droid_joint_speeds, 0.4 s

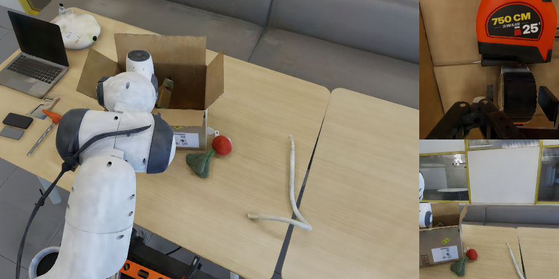R joints 10 52 19 -88 -11 137 -78, 618 328 59, -5 10 -99, -95 -32 1, 53. Camera 85 -210 1043, 48 23 -85, 42 -91 0

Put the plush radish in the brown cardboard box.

[-0.08, -0.33, 0.10, -0.08, 0.06, -0.25, 0.00, 0.37]
